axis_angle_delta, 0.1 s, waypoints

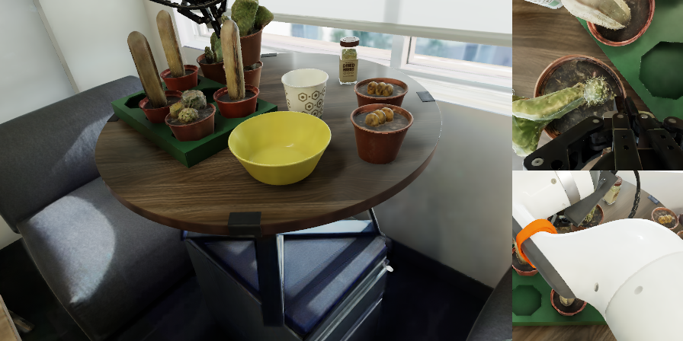R 729 80 171, 9 -36 -93, -68 66 -32, 5. Camera 229 -578 379, 52 62 -59, 71 -70 -11

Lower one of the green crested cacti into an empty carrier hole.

position: -5.4 3.1 -0.8; rotation: 0.00 0.73 -0.68 1.9; gripper: 0.0
